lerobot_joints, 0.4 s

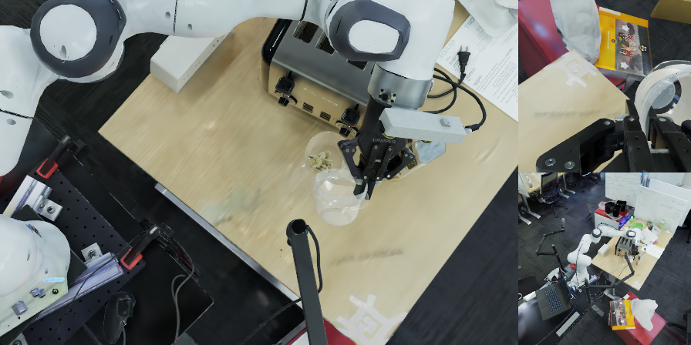R joints 24 77 -77 -77 25 87 -100, 494 -361 261, -67 -37 -64, -66 69 30, 11. Camera 226 -383 1312, 16 15 -98, 70 -71 0
{"j1.pos": 23.7, "j2.pos": 76.6, "j3.pos": -76.8, "j4.pos": -77.1, "j5.pos": 25.0, "j6.pos": 87.4, "j7.pos": -100.4, "grip.pos": 12}

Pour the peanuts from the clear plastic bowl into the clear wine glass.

{"j1.pos": 23.6, "j2.pos": 76.8, "j3.pos": -76.9, "j4.pos": -76.9, "j5.pos": 25.3, "j6.pos": 87.2, "j7.pos": -100.4, "grip.pos": 12}
